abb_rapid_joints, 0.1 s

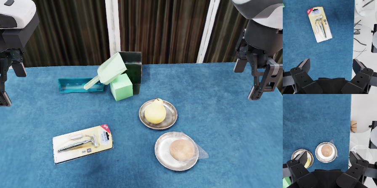R joints 1 -40 -1 -153 -1 112 45, 328 -254 314, -2 -1 -100, -100 -1 2, 85. L joints 0 -41 1 -154 1 111 46, 321 254 312, -2 1 -100, -100 2 2, 85. Camera -48 2 669, 70 -4 -72, -4 -100 2
T_ROB_R: MoveAbsJ [0.7,-39.9,-0.8,-152.9,-1.0,111.7,44.8], vmax, fine, tool0;
T_ROB_R: g_MoveTo 84.9;
T_ROB_L: MoveAbsJ [-0.4,-41.2,0.6,-154.1,1.0,111.4,46.1], vmax, fine, tool0;
T_ROB_L: g_MoveTo 85.0;

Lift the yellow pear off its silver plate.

T_ROB_R: MoveAbsJ [1.4,-36.4,-0.2,-151.6,-0.5,113.8,45.3], vmax, fine, tool0;
